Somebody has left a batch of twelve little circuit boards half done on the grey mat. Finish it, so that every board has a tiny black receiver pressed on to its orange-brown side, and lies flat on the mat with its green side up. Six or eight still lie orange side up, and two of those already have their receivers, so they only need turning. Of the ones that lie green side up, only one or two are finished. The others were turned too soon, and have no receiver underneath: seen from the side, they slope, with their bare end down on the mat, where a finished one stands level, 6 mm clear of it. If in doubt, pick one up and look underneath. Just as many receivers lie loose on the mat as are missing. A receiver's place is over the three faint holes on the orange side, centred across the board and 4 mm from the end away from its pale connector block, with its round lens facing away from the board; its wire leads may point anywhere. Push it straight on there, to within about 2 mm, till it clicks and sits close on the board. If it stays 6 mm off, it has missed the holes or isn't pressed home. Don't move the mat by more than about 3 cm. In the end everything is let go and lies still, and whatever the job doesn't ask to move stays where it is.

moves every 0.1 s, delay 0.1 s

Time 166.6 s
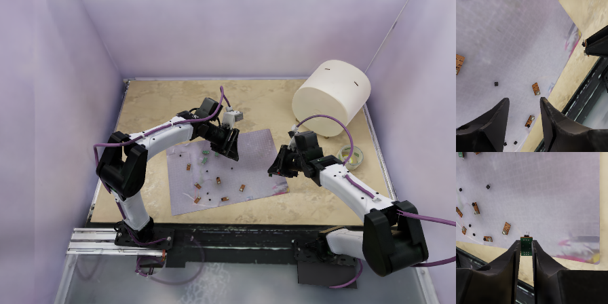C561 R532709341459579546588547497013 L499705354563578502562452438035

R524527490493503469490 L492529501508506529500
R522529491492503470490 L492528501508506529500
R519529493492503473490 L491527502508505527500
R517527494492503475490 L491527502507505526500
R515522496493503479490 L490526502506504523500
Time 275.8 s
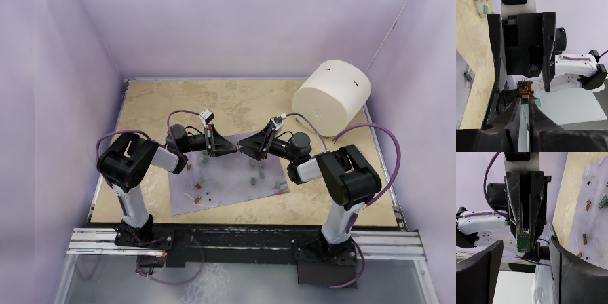C561 R502685357409497541502599512054 L500684353599496512497401486007

R497495506503501501500
R497495505503501501500
R497495505503501501500
R498496504
R499497503
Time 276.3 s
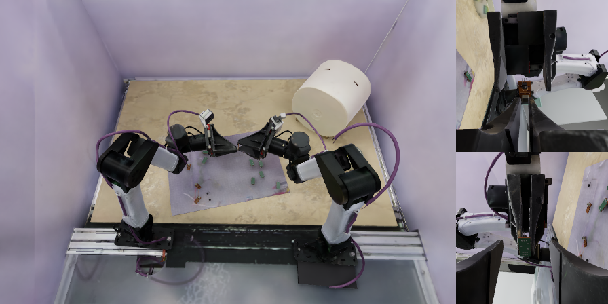C561 R502685358409496541502599512054 L500684353599496512497401486007

R500498501
R500498500
R500498500
hold
hold
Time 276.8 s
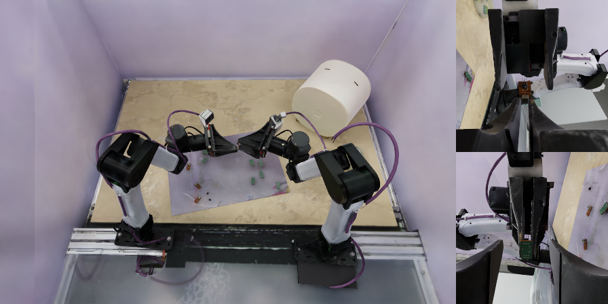C561 R502684358409495542501599514054 L500684353599496512497401486007

hold
hold
R500500500500500500460
R500500500500500500460
R500500500500500500460
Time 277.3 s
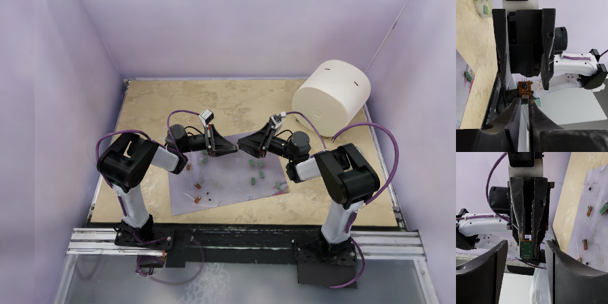C561 R502684358409495542501599514016 L500684353599496512497401486007

R500500500500500500484
R500500500500500500489
R500500500500500500489
R500500500500500500489
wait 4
L500500500500500500521
L500500500500500500521
L500500500500500500519
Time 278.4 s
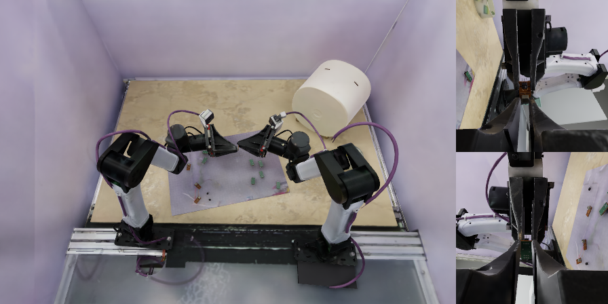C561 R502684358409495542501599514013 L500685353599496512497401487025

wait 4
R501499500
L499500500
R504500500 L496500500500500501509
R506500500500500499490 L494500500500500501509
R511502500500499496490 L490502498499499503506
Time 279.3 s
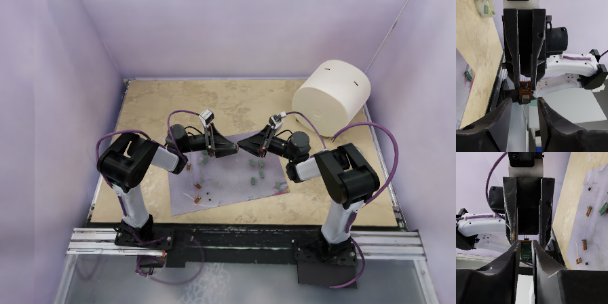C561 R502684358409495542501599514013 L500685353599496512498401487035

R514504500500499494490 L486503498498497504500
R519508502500499489490 L481505494496495508500
R520508502501498485490 L478506490495493510500
R519510503502497480490 L479511486493490514500
R517515504502496476490 L480517485490488517500
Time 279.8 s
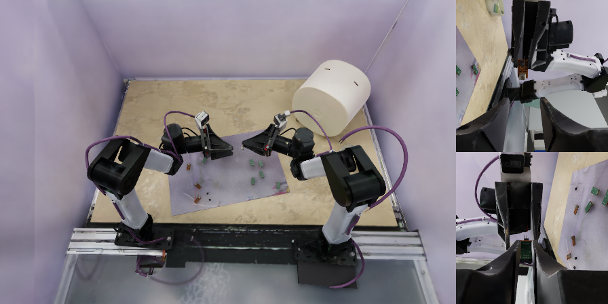C561 R507686361410505543512598515013 L495685351598504517506401491035

R516523503500495472490 L482525484487486521500
R516530501498495469490 L482531482484485523500
R517534499496495468490 L483535480483484525500
R519535499496496467490 L483539477481484526500
R520535498496497467490 L483542477481484527500
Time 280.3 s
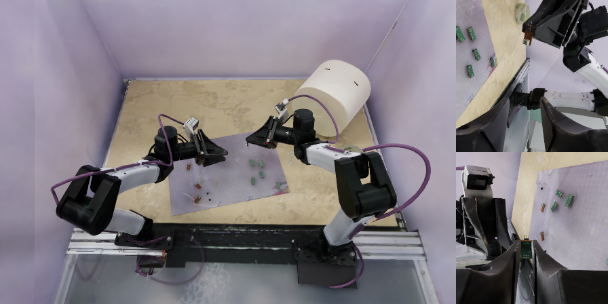C561 R510691366414532540542589519013 L490688346591528532528404504035

R521535498497497467490 L481543477481483527500
R520537497496497466490 L480542478481483527500
R520539497495497466490 L479538478482482526500
R519542496494497466490 L479533480482481526500
R520542495494497466490 L479527483483481525500
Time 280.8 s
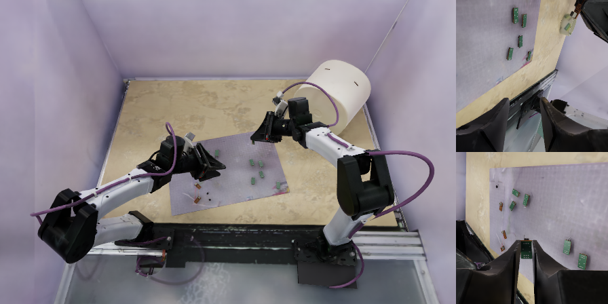C561 R515698371430559541570568522013 L485700337571559537553420527035

R521541496494497466490 L479523485484480524500
R521538497495497466490 L478522485485479524500
R521536497496497467490 L478523483485479524500
R521535495496497468490 L478522483485479524500
R520534493495498469490 L477523485486478524500
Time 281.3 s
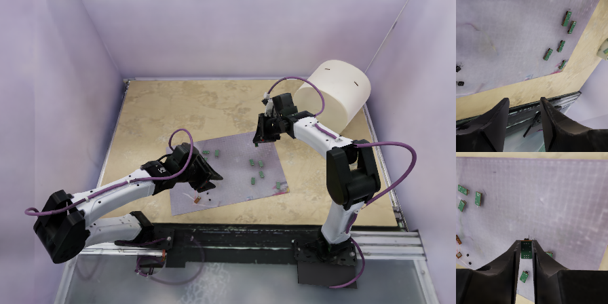C561 R518708374455580539589539524013 L482705330546581536566441547035

R519533493495498471490 L476526484485478525500
R517531492495498473490 L475527484486479525500
R516529490495498475490 L476525485486479524500
R515526489495499479490 L477524488488480523500
R514524489495499481490 L478524489489481523500
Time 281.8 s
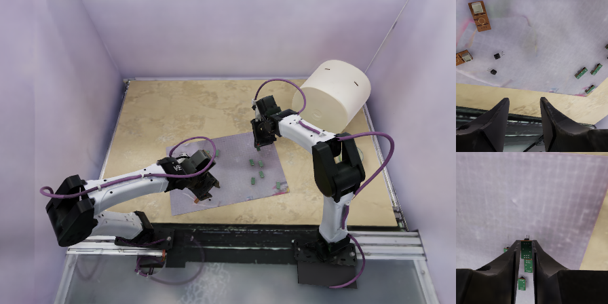C561 R520718375478590537596513526013 L478713324517595528567469567035

R513520489495499485490 L480523491490483521500
R512517490495500488490 L481522492491485520500
R511512490495500491490 L483515495494488515500
R510510490495500493490 L484513495495490513500
R509508491495499495490 L485512495496492512500
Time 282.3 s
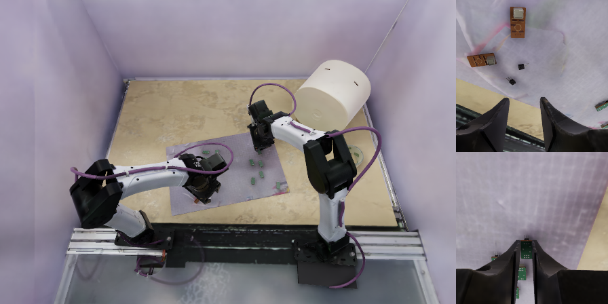C561 R521723374487593536597503525013 L476720323497598519562487578035

R508508491495499495490 L486511496496493511500
R507508491495499496490 L487511496496494511500
R506507491495499496490 L486510496497495511500
R506507491495499496490 L487508496497496509500
R506506491496499496490 L487507496498496509500
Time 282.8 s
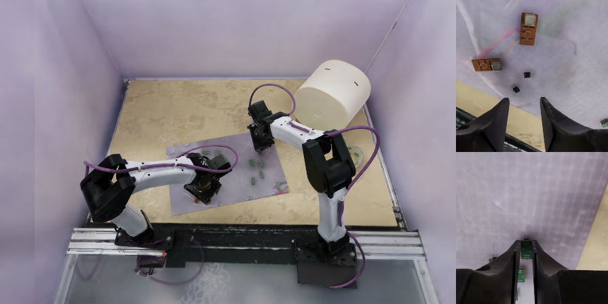C561 R522723374488593536597503525013 L475723323490598515559494580035

R506506491496499497490 L487507495498497508500
R506506491496499497490 L488506496498497507500
R506506491496499497490 L489506497499497507500
R506506491496499497490 L490504497499497506500
R506505491496500497490 L490503498499498506500
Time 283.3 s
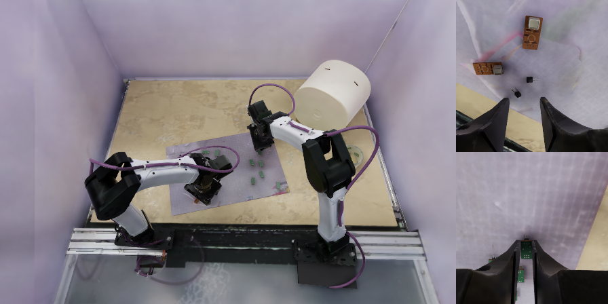C561 R522724374489593535597502526013 L475725322488598514558496581035

R505505493497500498490 L491502498500498505500
R503504495 L491502498500498505500
R502503497 L490503497500498505483
R501502498 L490503498500498505483
R501502498 L490503497499498505488
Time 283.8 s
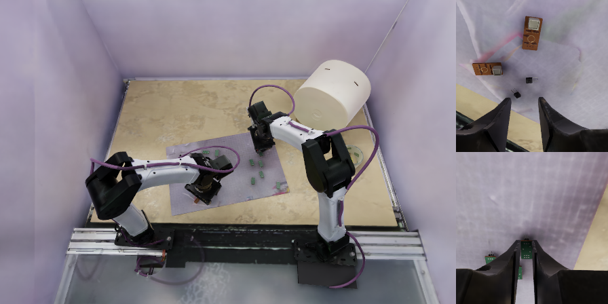C561 R523724373490594533596501526013 L475725323487598514558496581019

R501502498 L491502497499498505500
R501502498 L492502497499499505500
R501502498 L492502498499500504500
L492502498499500503500
L493502498499500503500
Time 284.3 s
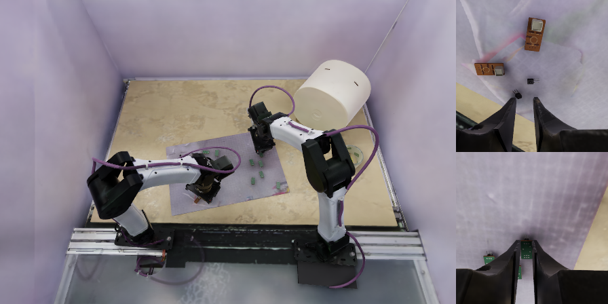C561 R523725372490594532597501526013 L474725322485598514557497582019

L494502498
L497502498
hold
L504500500
L504500500
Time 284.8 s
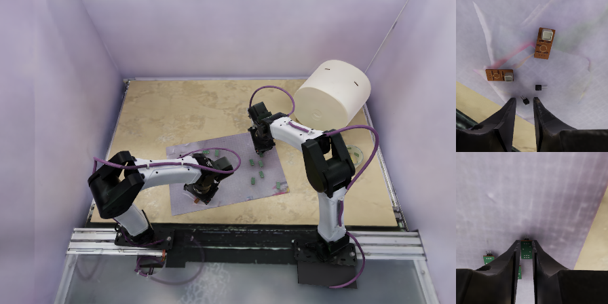C561 R523725372490594532597501526013 L471726322480597513557500582019

L504500500
L505499501
L505499501
L505499501
L505499501
L505499500
L505499500
L504499500
L503499500
L503499501
L502499500
hold
L497499499
L495499499
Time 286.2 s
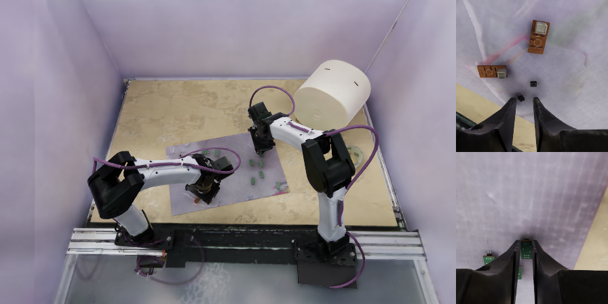C561 R523725372490594532597501526013 L474726322485598513557498582019

L495499499
L495498499
L496497499
L498494499
L501492501
L503491502501500502500
L505490504
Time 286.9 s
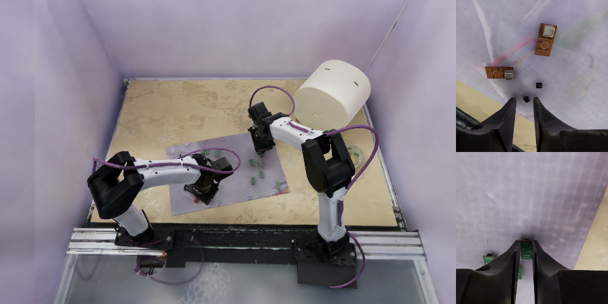C561 R523725372490594532597501526013 L472725321482598512557501582019

L506492504
L504494504
L503496504
L504496505
L504496505
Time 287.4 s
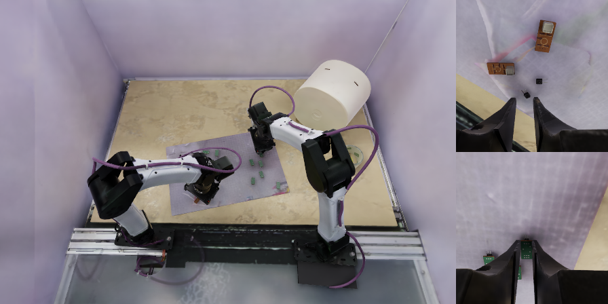C561 R523725372490594532597501526013 L473724321482598512557501582019

L503497505
L501499504501500499500
L499501503
L499501502
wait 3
L499501501
L499502501
L498503500500501501500
L497505500
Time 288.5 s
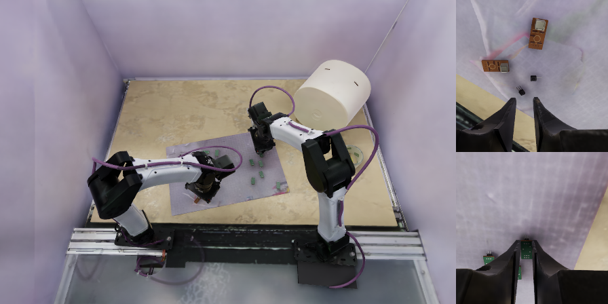C561 R523725372490594532597501526013 L474723322483598513557499582019

L496507499499500503500
L495509499499500504500
L494509498498500504500
L494510498498500504500
L495509498498500504500
L495508498498500503500
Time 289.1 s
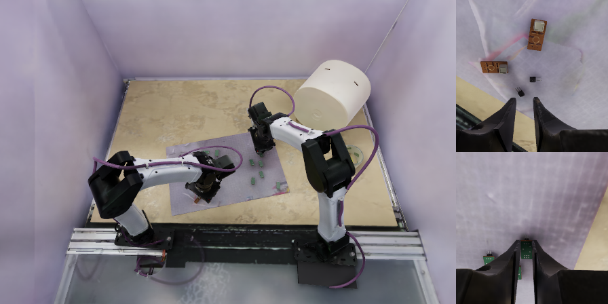C561 R523725372490594532597501526013 L474724322482597513557499582019

L495508498498500503500
L495507499499500503500
L496506498
L497505498
L498503499
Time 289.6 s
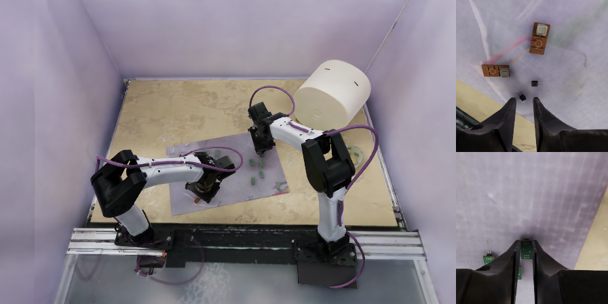C561 R523725372490594532597501526013 L473725322480597512557501582019

L499501499
hold
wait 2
R500499501500500500514 L500500499500500500495
R500499501500500500514 L500500500500500500495
R500500501500500500513 L500500500500500500495
